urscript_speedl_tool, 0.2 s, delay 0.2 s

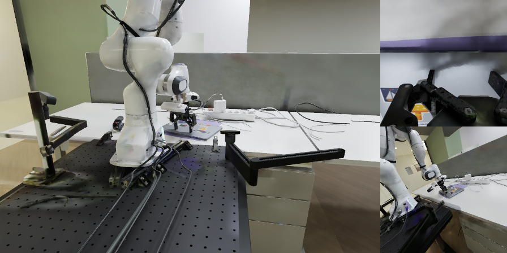R -35 422 1204, 5 99 9, -86 0 51, 84. Camera 438, 0 31 95, 100 0 0

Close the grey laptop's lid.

speedl(in_tool([-0.005, 0.001, -0.020, 0.00, 0.00, 0.00]), a=5)
rq_move(0)
